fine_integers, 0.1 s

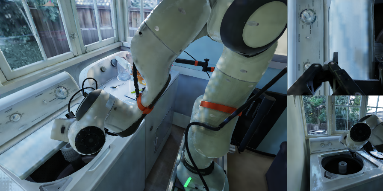R 508 130 176, 73 -42 -54, -57 5 -82, 53. Camera 43 437 647, 35 -76 -55, -91 -42 0
50759,12996,17575,-14868,19704,-12413,5255

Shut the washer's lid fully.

49928,12984,16289,-14433,19111,-12932,5959
